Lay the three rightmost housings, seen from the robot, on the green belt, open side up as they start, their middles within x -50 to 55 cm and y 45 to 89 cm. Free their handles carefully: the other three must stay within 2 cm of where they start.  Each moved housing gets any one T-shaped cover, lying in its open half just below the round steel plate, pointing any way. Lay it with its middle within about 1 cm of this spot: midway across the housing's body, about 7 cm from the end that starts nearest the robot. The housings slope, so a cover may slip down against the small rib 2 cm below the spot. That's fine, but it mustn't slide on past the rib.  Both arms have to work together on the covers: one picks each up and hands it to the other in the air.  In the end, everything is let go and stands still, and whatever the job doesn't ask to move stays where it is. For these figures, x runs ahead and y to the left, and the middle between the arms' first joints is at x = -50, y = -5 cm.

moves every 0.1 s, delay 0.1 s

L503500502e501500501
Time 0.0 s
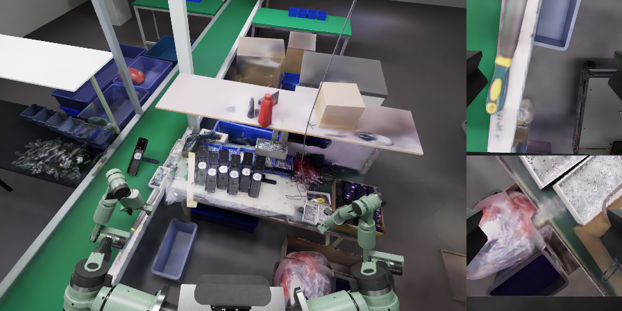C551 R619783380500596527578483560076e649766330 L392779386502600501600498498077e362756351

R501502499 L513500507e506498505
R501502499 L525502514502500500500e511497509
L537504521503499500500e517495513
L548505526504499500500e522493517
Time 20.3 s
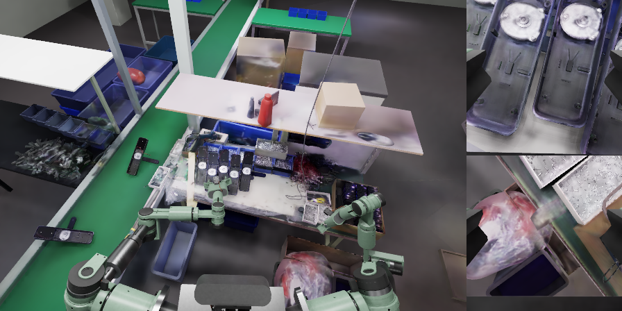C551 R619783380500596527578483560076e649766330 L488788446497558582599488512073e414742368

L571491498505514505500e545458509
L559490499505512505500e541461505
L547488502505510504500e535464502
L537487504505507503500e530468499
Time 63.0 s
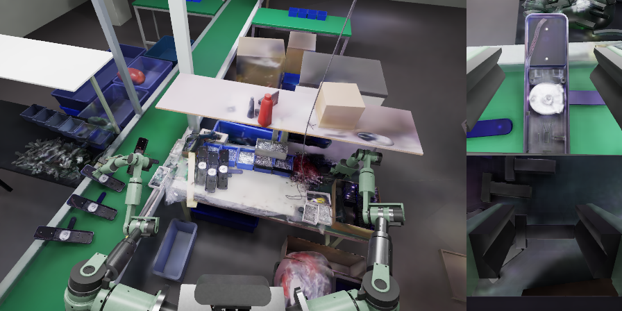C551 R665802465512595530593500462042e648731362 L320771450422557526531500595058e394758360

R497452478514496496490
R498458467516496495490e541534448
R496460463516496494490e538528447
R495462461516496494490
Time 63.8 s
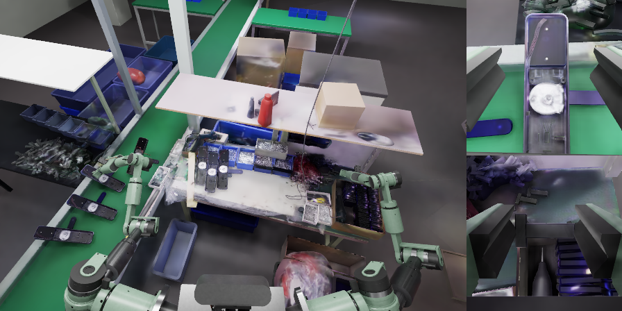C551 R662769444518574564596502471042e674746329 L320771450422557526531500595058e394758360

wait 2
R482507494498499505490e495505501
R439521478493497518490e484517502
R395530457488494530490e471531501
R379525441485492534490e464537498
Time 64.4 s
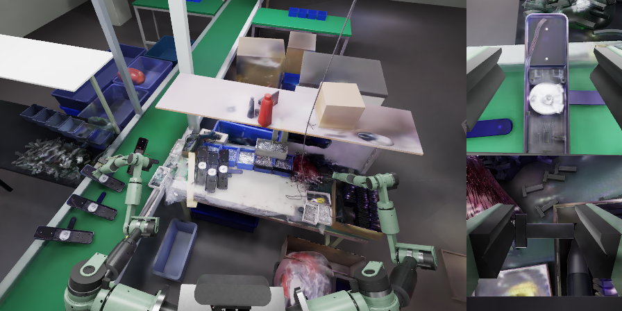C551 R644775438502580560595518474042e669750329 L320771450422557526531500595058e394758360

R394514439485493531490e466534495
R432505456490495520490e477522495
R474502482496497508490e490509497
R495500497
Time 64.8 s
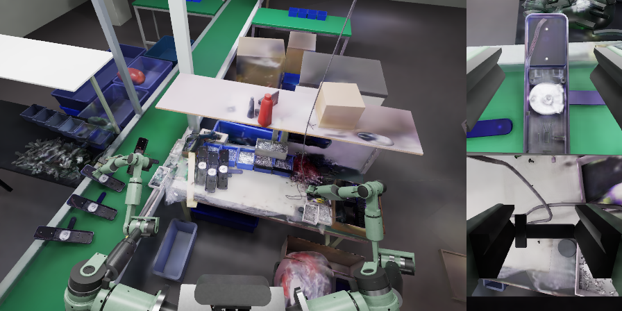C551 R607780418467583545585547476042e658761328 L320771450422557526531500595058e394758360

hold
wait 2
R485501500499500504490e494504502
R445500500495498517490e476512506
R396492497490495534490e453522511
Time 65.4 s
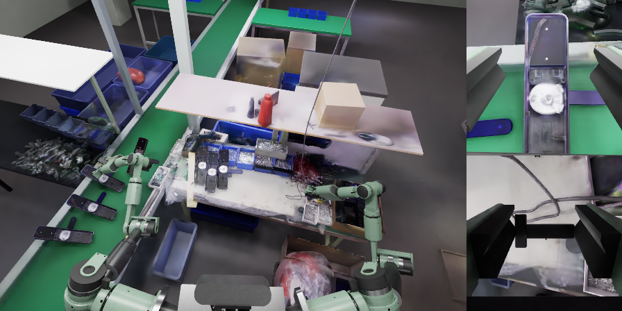C551 R601780418461581543582552475042e654763329 L320771450422557526531500595058e394758360

R360474492484493547490e432527513
R346451486478493555490e417525512
R351431483474493557490e410520507
R370421482471492554490e411513502
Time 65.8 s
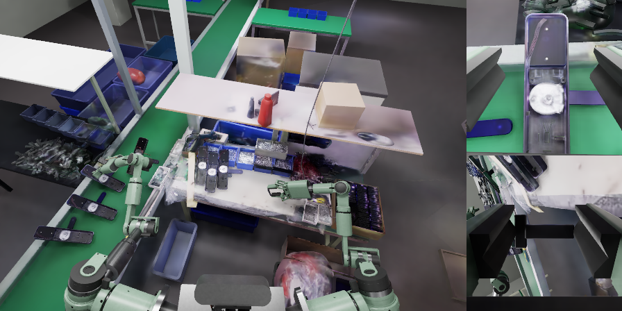C551 R544766416412542521532587462042e627773334 L320771450422557526531500595058e394758360

R397424484471492546490e419505498
R428438488476493535490e436501496
R459463493485495521490e461499496
R485486498494498508490e485499499
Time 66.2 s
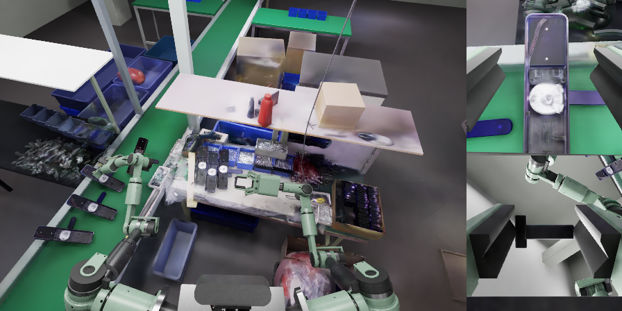C551 R505739411401488506487573433042e597776334 L320771450422557526531500595058e394758360

R497497500
hold
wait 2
L501501501e500500500
L505502504500502498500e500500500
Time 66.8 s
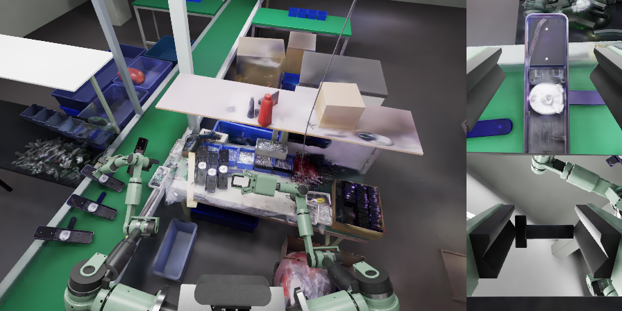C551 R503737410401484505485570430042e594776334 L320771450422557526531500595058e394758360

L511504509501505496500e499501499
L516505514502507495500e499503497
L522507519502510494500e499503497
L528506523503512493500e498504496
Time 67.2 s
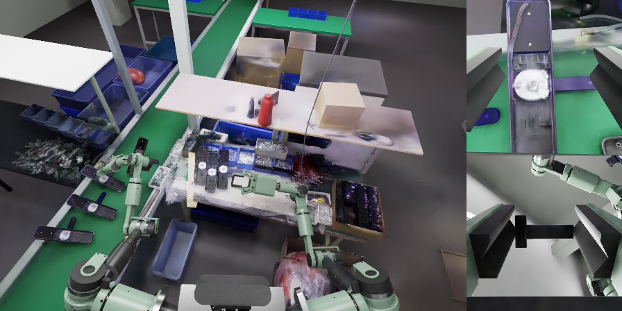C551 R503737410401484505485570430042e594776334 L325774455428562532539497592058e393759360

L536506525504514492500e498505495
L544505527504517492500e498506494
L552503528504519491500e497506494
L560500528505521490500e497506494
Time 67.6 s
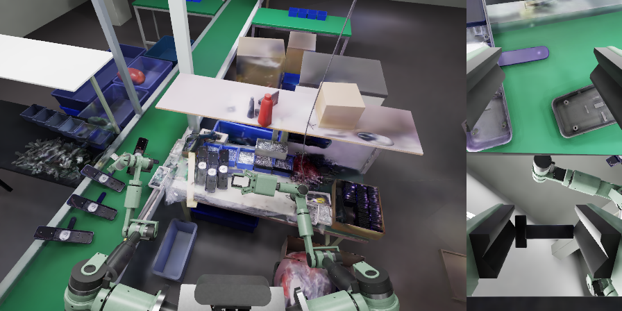C551 R503737410401484505485570430042e594776334 L342776465445567550558486581058e392761358

L568496527506523490500e497507493
L577493523506524491500e497507492
L584489517507526491500e497507492
L591485510507527490500e497508491
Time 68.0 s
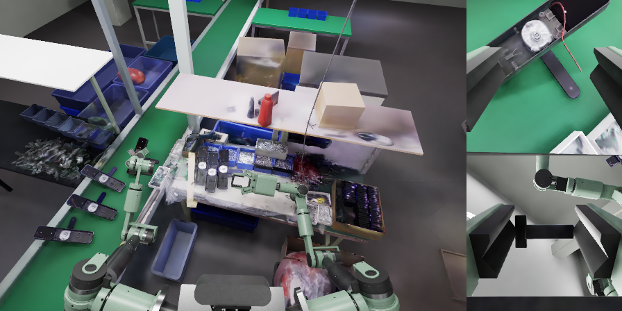C551 R503737410401484505485570430042e594776334 L373773476477567570579471554058e391763355

L596482501507528490500e497507492
L599479493508529491500e498507492
L600477482507529491500e498507491
L600474472507529491500e497506492
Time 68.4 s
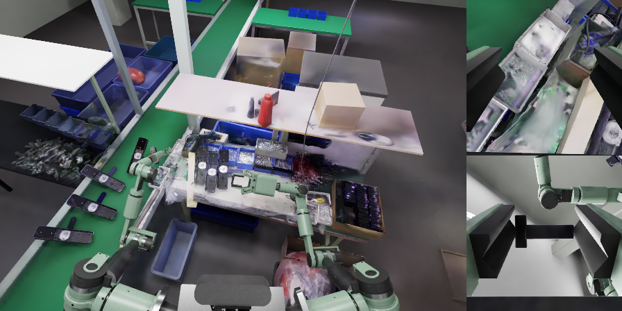C551 R503737410401484505485570430042e594776334 L414764474518559578588455514058e390766351

L596472462507528491500e497506492
L591473453507527491500e497506491
L585473447507527492500e498506492
L577473441506526492500e498505493
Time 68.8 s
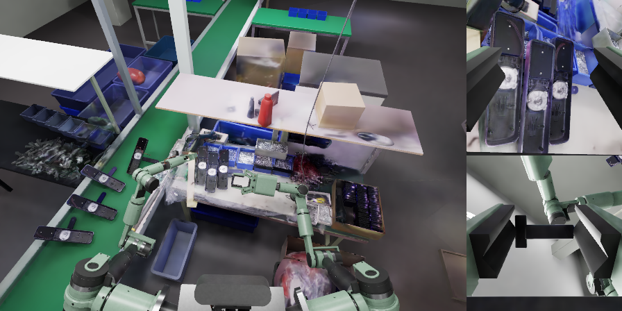C551 R503737410401484505485570430042e594776334 L454752457556546568579444473058e389769348

L568474438505523492500e498505493
L559476438505521492500e498505493
L550479440504520493500e498504494
L540481445503517494500e499503496
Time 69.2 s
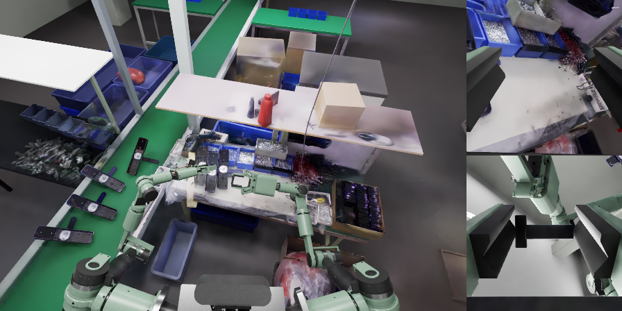C551 R503737410401484505485570430042e594776334 L481741430581533548557440444058e388771345

L531483451503514495500e499502496
L523487460502512496500e499502497
L516492471501508497500e500501498
L509495484500504498500e500501499
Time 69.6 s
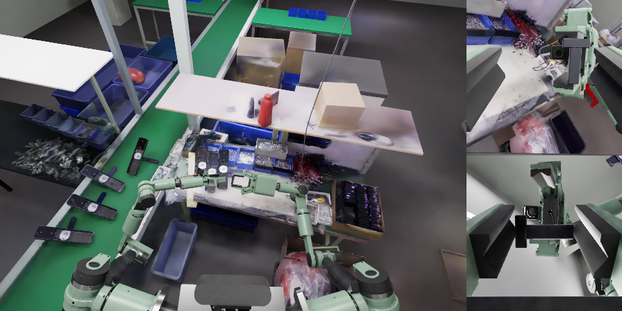C551 R503737410401484505485570430042e594776334 L493734411591526532541439432058e387772344

L503499494e500500500
hold
hold
hold
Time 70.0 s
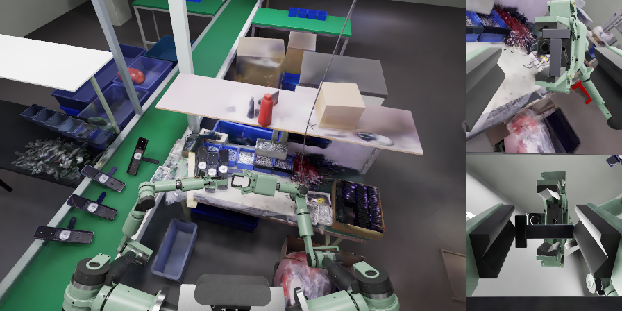C551 R503737410401484505485570430042e594776334 L495733408592524529538438431058e388772343

hold
L509502500501501500500e506500501
L525507501502501501500e517502500
L529508500e519502500
L516503499e510501499
L503500499
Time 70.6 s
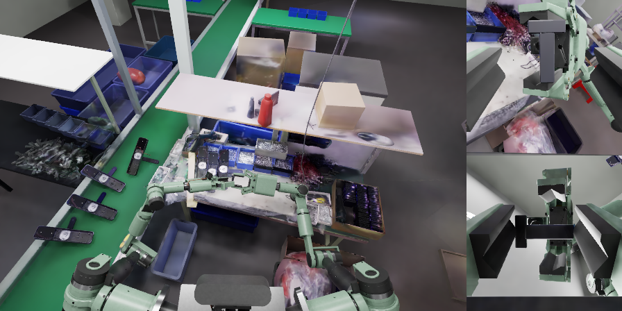C551 R503737410401484505485570430042e594776334 L503736408593525529538440430058e392773343

hold
hold
hold
L500500501501500500460
L500500500501500500460
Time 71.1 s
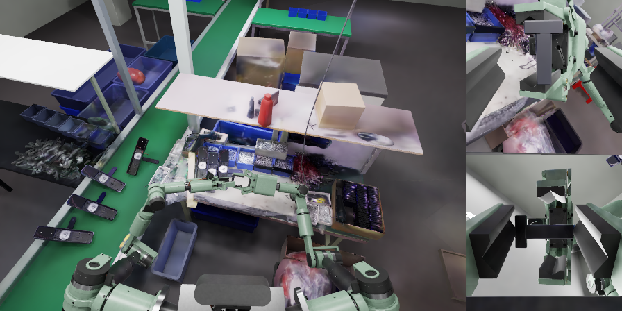C551 R503737410401484505485570430042e594776334 L504735408593524529538440429054e393773343

L500500500500500500460
L500500500500500500469
L500500500500500500488
L500501500500500500491
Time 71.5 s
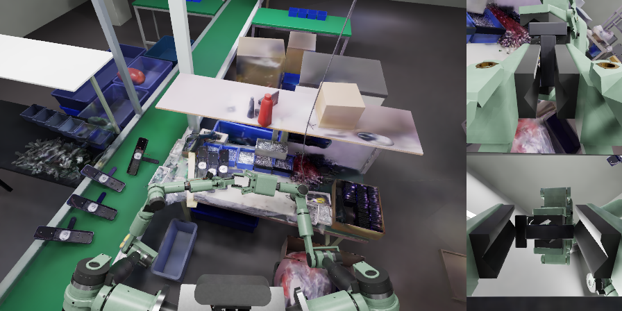C551 R503737410402483505484570430042e594776334 L503735408593524529538440430009e393773343

L500500500501501500492
L500500500501501500492
hold
hold
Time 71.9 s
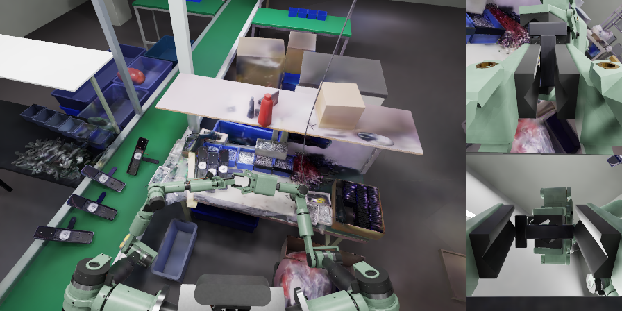C551 R503737410402483505484570431042e594776334 L503735408593524529537440430009e393773343

hold
hold
R500500500500500500518
R500500500500500500518
R500500500500500500515
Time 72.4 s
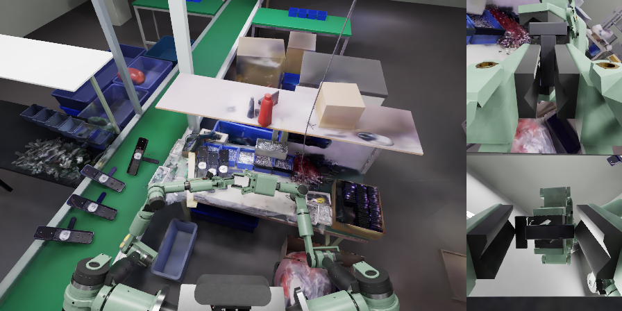C551 R503737410402483505484569430049e594776334 L504735408593524529537441429009e393773343

R500500500500500500505
hold
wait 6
L497504506499498501491e500500501
L487516522496493504491e498498503
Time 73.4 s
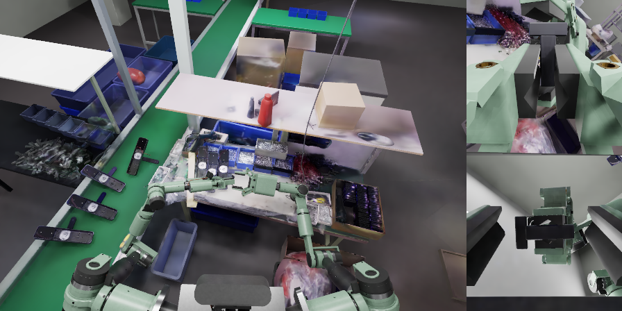C551 R503737410402483505484569430058e594776334 L503736409593524529538440429009e393772344

L471532544493488509491e495495506
L452546562490482513491e493492510
L431555574487476515491e491490512
L410561578485470517491e489488514
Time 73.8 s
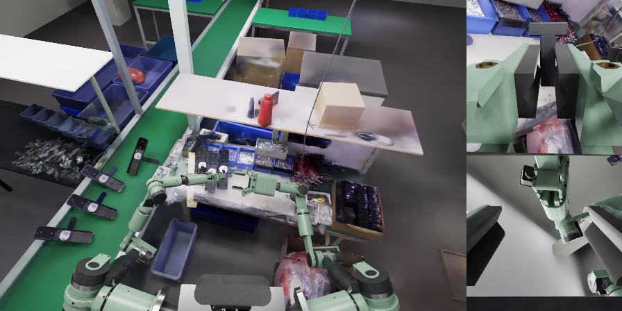C551 R503737410402483505484569430058e594776334 L488752429580542543560440448009e390770346

L388562575483465518491e487485515
L368558565482462519491e486483516
L353551550483459518491e486482516
L346540531484457517491e486483515
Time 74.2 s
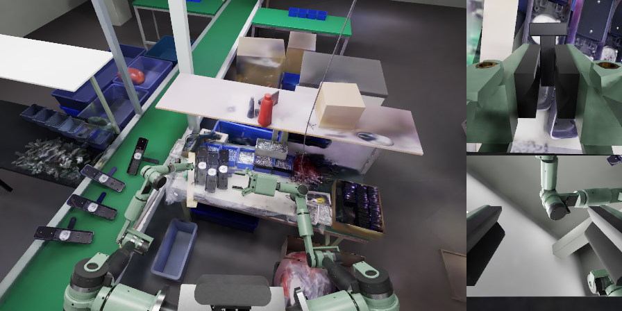C551 R503737410402483505484569430058e594776334 L438778459535572560589454504009e385764352

L346530510485456516491e486482514
L353517492487457515491e486482514
L366508477489459515491e487483512
L384499468491462514491e488484511
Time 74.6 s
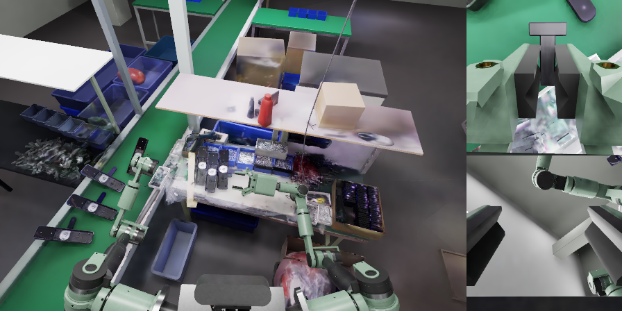C551 R503737410402483505484569430058e594776334 L375790462479586547572481566009e379757358

L404493463492467512491e490485509
L426490465494474510491e492488507
L450490472497481507491e494492504
L472494483498489504491e496496502
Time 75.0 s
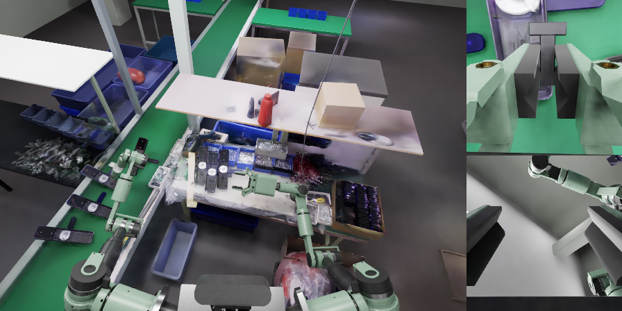C551 R503737410402483505484569430058e594776334 L337788449449583522538498593009e376752361

L490497494499496502491e499498501
L498499499
hold
hold
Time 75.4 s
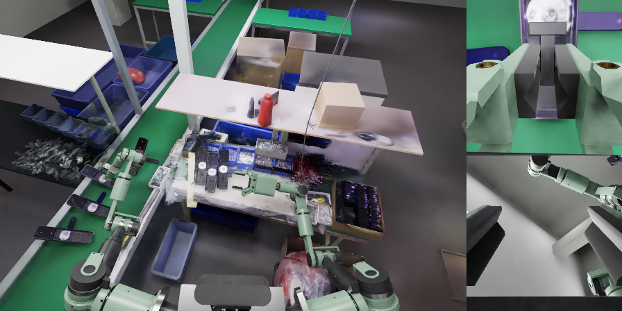C551 R503737410402483505484569430058e594776334 L332787446445582517531500595009e375751362

hold
L497513502e499503497
L489538505e498509492
L488544503e498511491
L493523500e499506495
L499505500
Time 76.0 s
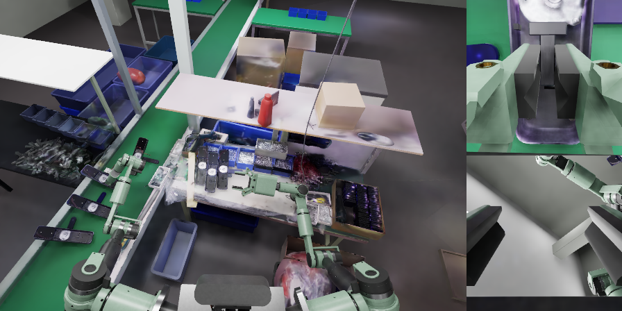C551 R503737410402483505484569430058e594776334 L328799447445582517531501595009e374754359

L500500500
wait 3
L500501501
L500502501
L500502501
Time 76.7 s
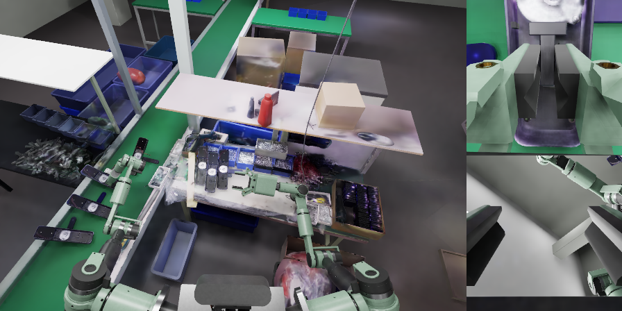C551 R503737410402483505484569430058e594776334 L328799447445582517531501595009e374754359

L500502501
L500502501
L500503501
L500502501
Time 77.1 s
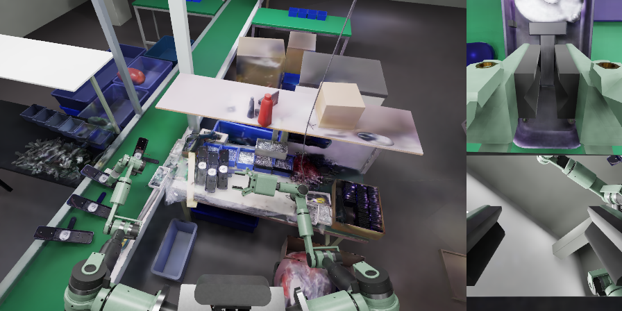C551 R503737410402483505484569430058e594776334 L328800447445582517531501595009e374754359

L500502500
L500502500
L499502500
L499502501
L499503501
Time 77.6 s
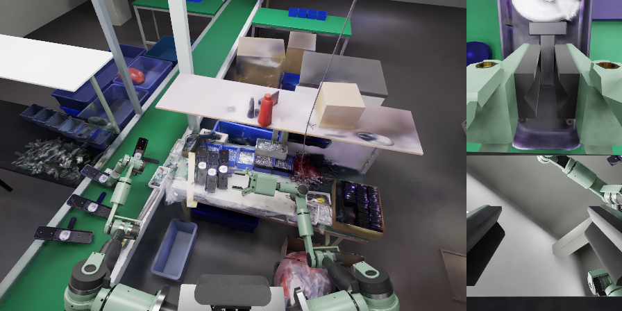C551 R503737410402483505484569430058e594776334 L328801448445582517531500595009e374754359

L499503500
L499502500
L499502500
L499503500
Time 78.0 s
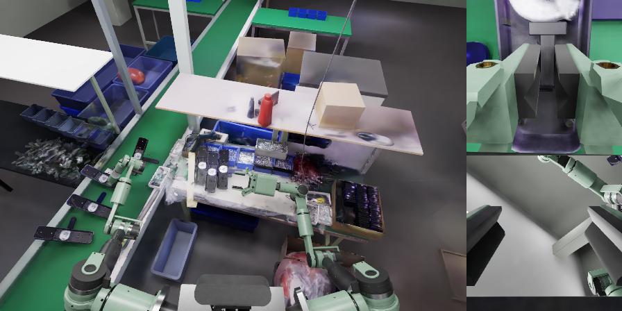C551 R503737410402483505484569430058e594776334 L328801448445582518531500595009e374754359

L500500500
L500500500
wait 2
L500501500500500500514
L500501500500500500513
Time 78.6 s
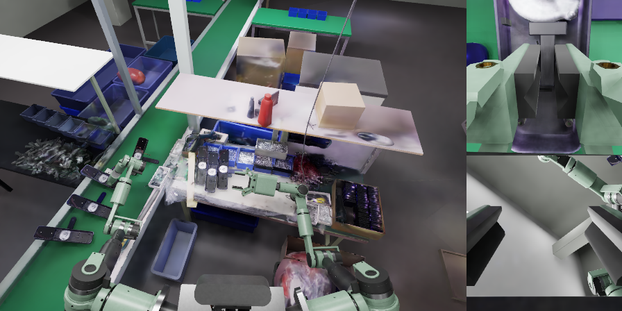C551 R503737410402483505484569430058e594776334 L327801448445582518531500595010e374754359

L500501500500500500512
L500500500500500500505
hold
hold
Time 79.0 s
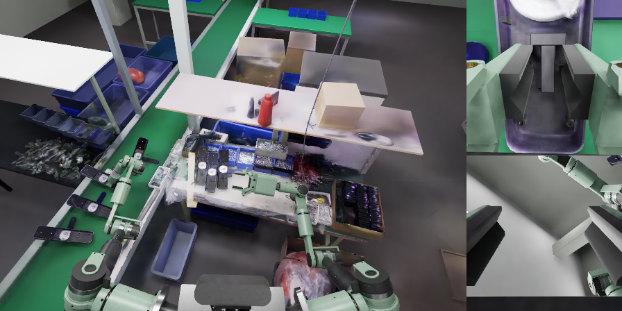C551 R503737410402483505484569430058e594776334 L327802448445582518531500595020e374754359

hold
L502495499
L504491499
L508483498
L511476497
L511464498500500500510
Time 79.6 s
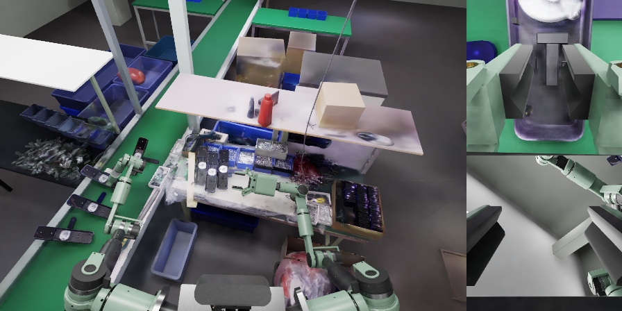C551 R503737410402483505484569430058e594776334 L329797447445582517530501595020e375753360

L510455498500500500510
L506454500501500500508
L501458500
L500476500
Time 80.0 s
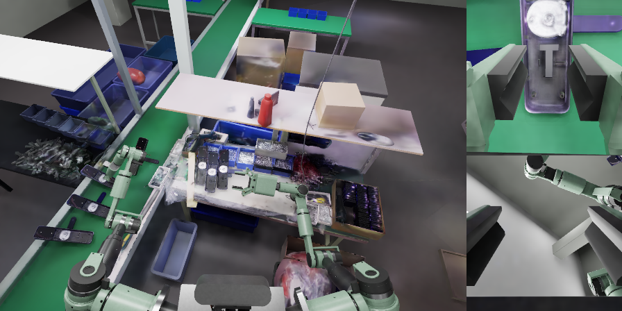C551 R503737410402483505484569430058e594776334 L333780446445582517531501595028e376748364

L500493501
hold
hold
hold
